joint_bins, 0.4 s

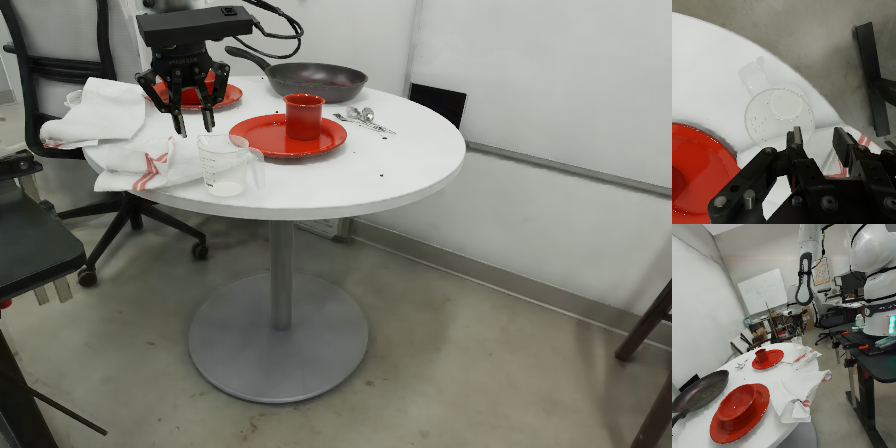R joints -57 18 21 -148 -22 170 -85, 391 -236 118, 10 -3 -99, -93 35 -10, 36. Camera -1 -801 357, 70 50 -52, 62 -78 7

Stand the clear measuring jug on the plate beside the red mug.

150 149 102 138 110 142 142 105
